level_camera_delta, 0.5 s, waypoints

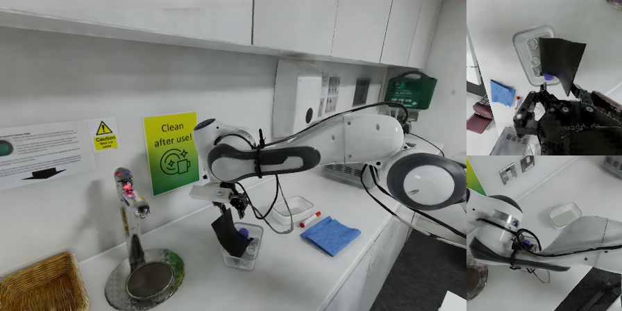R 4 448 670, 25 96 15, -87 15 47, 63. Camera 555, 0 33 94, 100 -1 0

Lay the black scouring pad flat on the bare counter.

R503501501500498502437
